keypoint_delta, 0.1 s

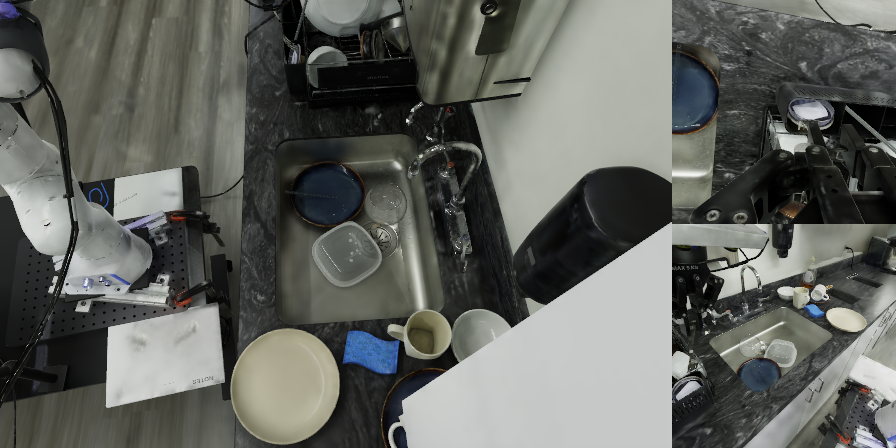R -160 625 869, -7 98 16, -22 -17 96, 19. Camera 974, -1 89 45, 100 1 0

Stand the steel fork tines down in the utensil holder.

R502498555480495522488500486
